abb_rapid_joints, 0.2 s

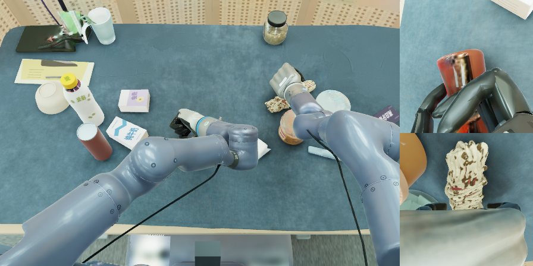R joints 77 -105 -18 -37 -19 23 -53, 581 -238 30, 4 -39 -92, 82 54 -19, 63, tips -16 85 130, -24 138 143, -35 75 101, -46 77 80, -64 76 77. L joints -108 -127 -38 -23 -51 75 118, 380 83 36, -43 24 -87, 90 24 -37, 59, tips 4 85 131, 17 136 147, 28 73 101, 37 82 77, 52 86 66. Camera 16 -3 872, 44 5 -90, 6 -100 -2
T_ROB_R: MoveAbsJ [77.0,-104.7,-18.1,-37.0,-19.3,23.2,-52.6], vmax, fine, tool0;
T_ROB_R: g_MoveTo 63.0;
T_ROB_R: Set_thumb [-15.7,84.7,129.7];
T_ROB_R: Set_index [-24.3,137.7,143.1];
T_ROB_R: Set_middle [-34.9,74.6,101.1];
T_ROB_R: Set_ring [-46.1,76.9,80.4];
T_ROB_R: Set_little [-63.9,75.9,77.2];
T_ROB_L: MoveAbsJ [-108.3,-127.4,-38.3,-23.3,-50.8,75.4,117.5], vmax, fine, tool0;
T_ROB_L: g_MoveTo 58.9;
T_ROB_L: Set_thumb [4.0,85.4,130.8];
T_ROB_L: Set_index [17.4,135.8,146.7];
T_ROB_L: Set_middle [28.5,72.7,100.6];
T_ROB_L: Set_ring [37.2,82.1,77.2];
T_ROB_L: Set_little [52.2,85.8,66.3];

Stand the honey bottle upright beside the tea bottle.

T_ROB_R: g_MoveTo 69.7;
T_ROB_R: Set_thumb [-15.7,84.8,129.7];
T_ROB_R: Set_index [-24.4,137.4,143.1];
T_ROB_L: MoveAbsJ [-108.2,-127.6,-38.3,-22.7,-50.8,75.0,117.8], vmax, fine, tool0;
T_ROB_L: g_MoveTo 14.1;
T_ROB_L: Set_middle [28.4,72.7,100.5];
